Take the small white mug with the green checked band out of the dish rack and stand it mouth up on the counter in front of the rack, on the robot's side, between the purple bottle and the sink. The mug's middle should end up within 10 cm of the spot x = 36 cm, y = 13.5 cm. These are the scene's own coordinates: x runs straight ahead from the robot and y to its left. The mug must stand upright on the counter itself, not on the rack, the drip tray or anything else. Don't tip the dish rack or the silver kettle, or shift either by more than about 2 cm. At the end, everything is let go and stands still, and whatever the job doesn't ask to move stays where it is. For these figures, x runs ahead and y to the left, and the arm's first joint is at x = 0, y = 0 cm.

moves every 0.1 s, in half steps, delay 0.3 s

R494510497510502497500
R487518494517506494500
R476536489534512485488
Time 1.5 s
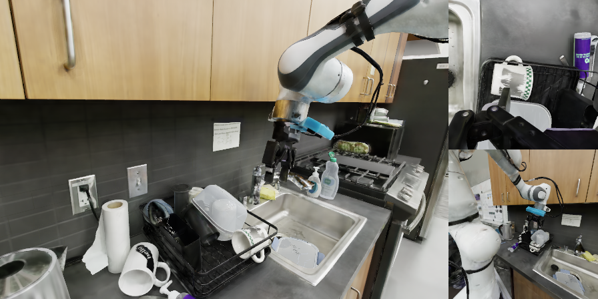C514 R538560389485596478438474426089e615457311

R469546482546516479488
R464552477555518476482
R462554475559520476492
R467556480561520477485
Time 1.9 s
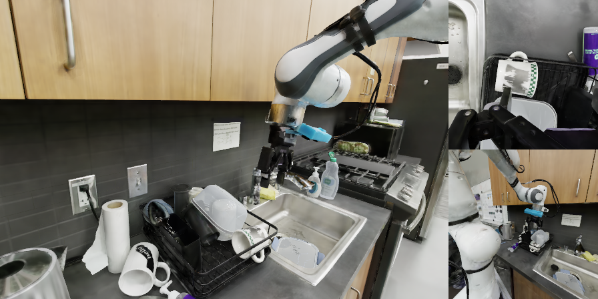C514 R535565389490599491434487426077e614457309

R470560488561520477492
R471564498561522477485
R468570504560522480492
R465578513558522480487
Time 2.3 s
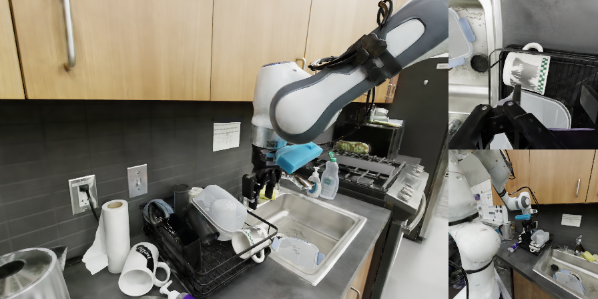C514 R528573384505597522429519433060e609457307

R464584519556522480494
R470576532546518483493
R472570542535516489500
R477548540520512495500
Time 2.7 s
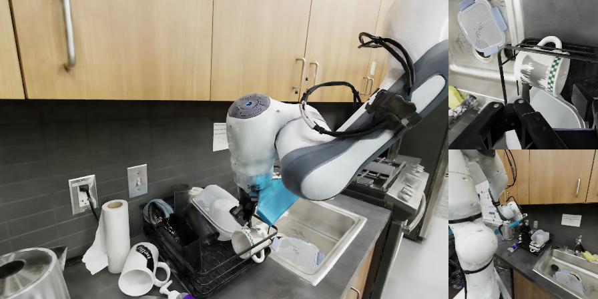C514 R526582382519585549428546448048e601458310

R482528529510508499500
R485508520506506499500
R490496516506504499500
R494492513
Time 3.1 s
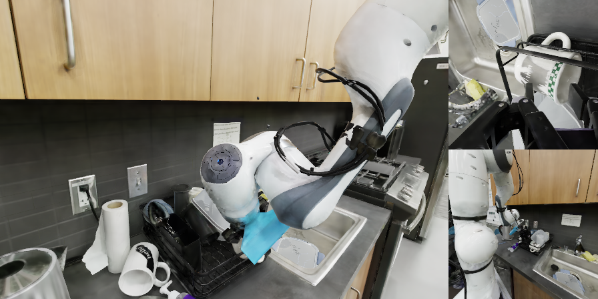C514 R524593385528575560428558462044e590462324

R495494511
R495498507
R497500505
hold
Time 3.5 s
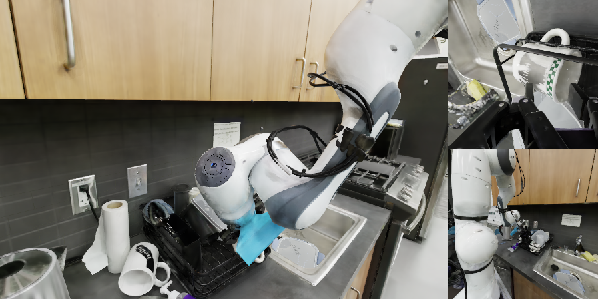C514 R523593387529574561427558464044e589463326

hold
hold
hold
hold
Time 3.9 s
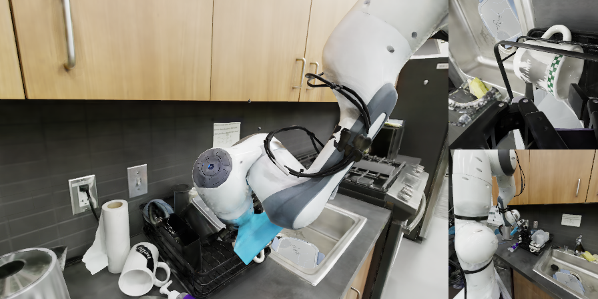C514 R522593388529573562427559464044e588463327

hold
R506514511
R511528523
R519544534
R522558541
R517554536
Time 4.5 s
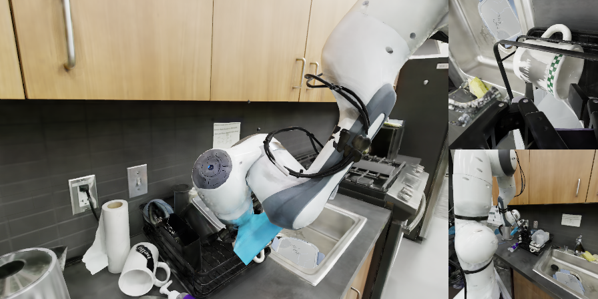C514 R522593388529573562428559465044e588463328

R510546529494498503500
R502530516495498505500
R497518508497498505500
R494510503497498505460
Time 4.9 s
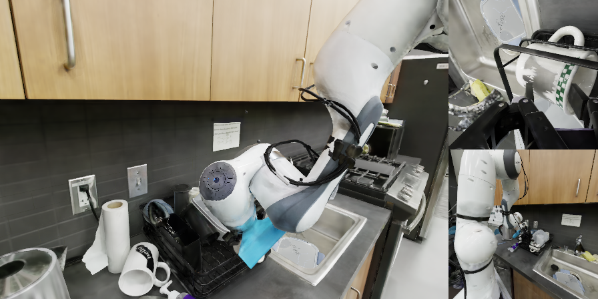C514 R526600394530571563429561465044e586465333

R494506501497498505460
R496506501497498505460
R498506500496498503470
R500508498496500503476
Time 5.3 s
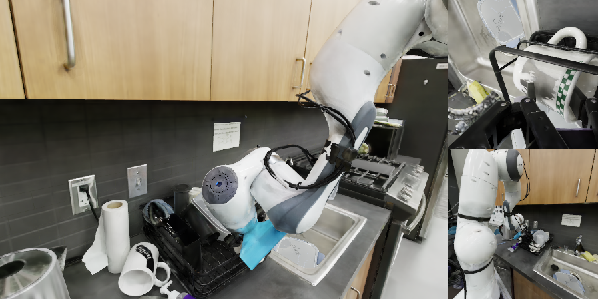C514 R526602395530572563428560465030e585466335

R499510494496500503477
R499512492494498503477
R499512492494498503478
R499512492
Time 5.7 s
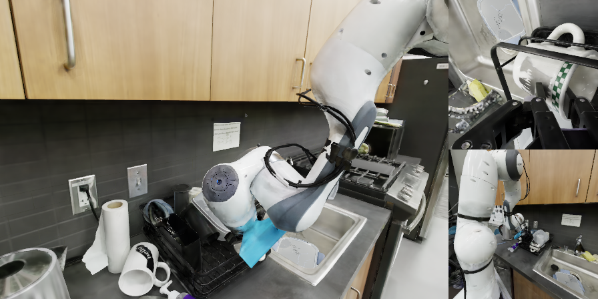C514 R526601396529572563428560465023e585466335

R499512492
R499512490
R499514490
R501514490
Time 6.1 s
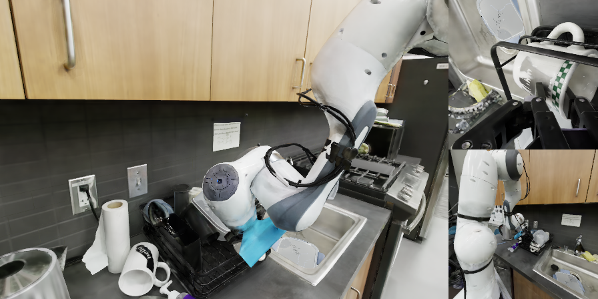C514 R526601396529572563427560466023e585466334

R501514490
R501512490
R505506493501504504490
R510500497505510507490
R516494500512518511490
R523486503516522512490
R527478506520526513490
R532472510522528513490
R532468512524528513480
R530464512526528513482
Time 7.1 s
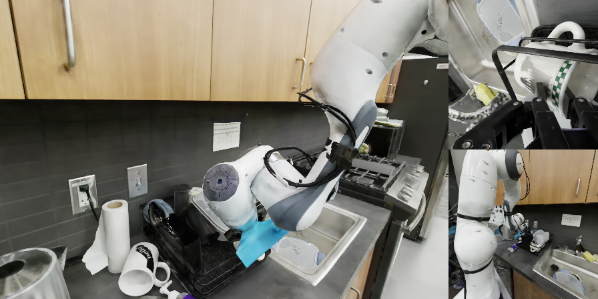C514 R527600397530571564422557474021e585466334

R525454509520522511483
R521442505511514509485
R519426503505510507485
R520412501503508508487
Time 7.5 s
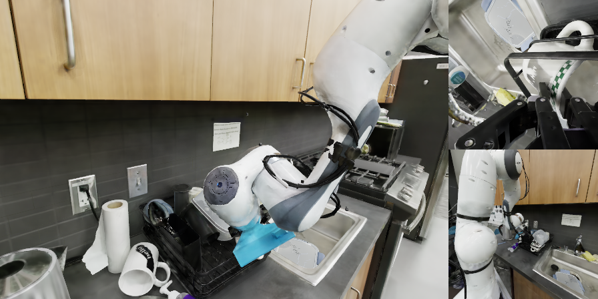C514 R531598398535567566415552492015e586465333

R520394495499506504492
R523382493498504500494
R530378482482492504494
R536380471467482513494
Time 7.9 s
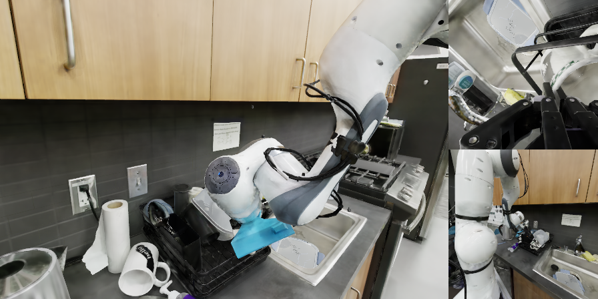C514 R531593399535568564412548497007e589463329

R542392468464476515494
R546404469468474517494
R541430474481482511494
R531456475493488505494
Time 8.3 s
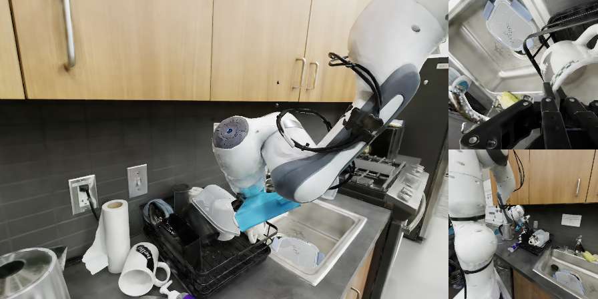C514 R532581396529578555410542488007e597459318

R519476479498492500494
R511486480
R510486484
R509484489
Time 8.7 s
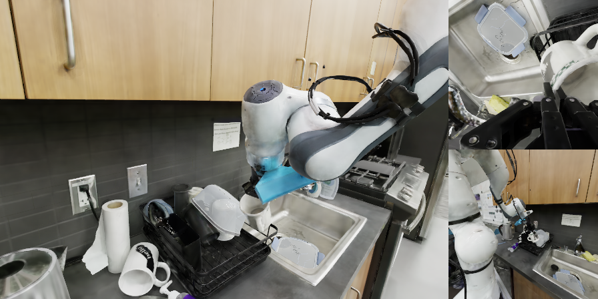C514 R536572394519585549409534477007e608457305

R509482493
R509484495
R508490497
R506496499
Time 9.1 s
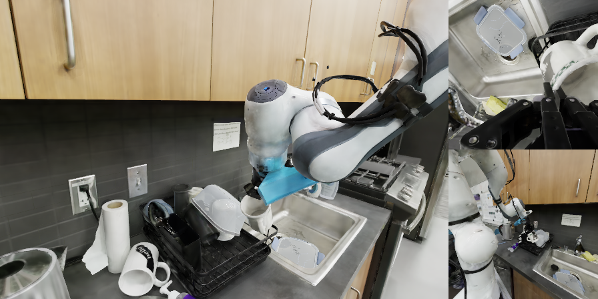C514 R536572393519585549409534475007e609457304

R504500499
hold
hold
hold
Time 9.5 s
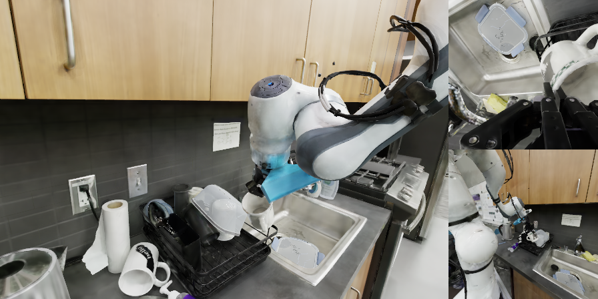C514 R537570393519585549409534475007e611457302

hold
R496502503
R496502503
R496502503
R496502503
R496502503
R500504488492494503494
R503504475485488506494
R508508453472474514494
R515508433465464521494
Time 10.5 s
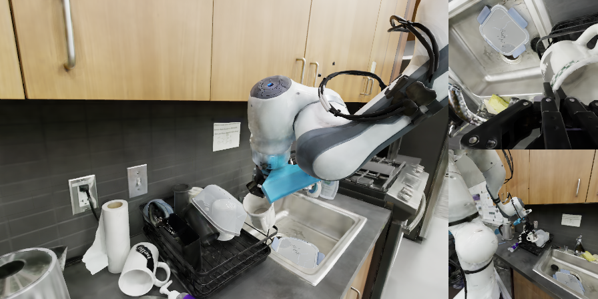C514 R537571392519585549410535475007e611457302

R523516420459458526494
R526520414459454528494
R525550416459452528494
R521576420460454530494
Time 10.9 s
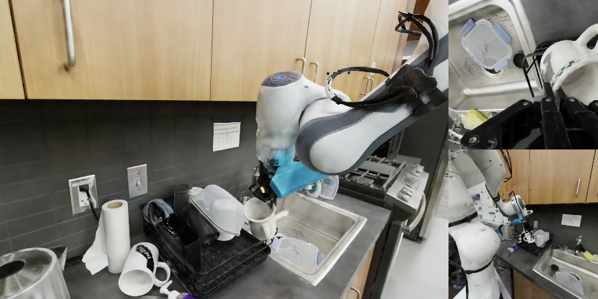C514 R538574384508594532413522457007e617458301

R516618443467464525494
R510650468476474519494
R504660487488484512494
R502662500493490505494
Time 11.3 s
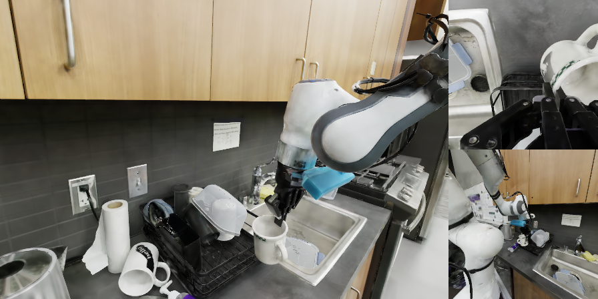C514 R541583373490599509424498435007e623458305

R501632508500494500494
R500602514
R501564518506498497494
R497534521
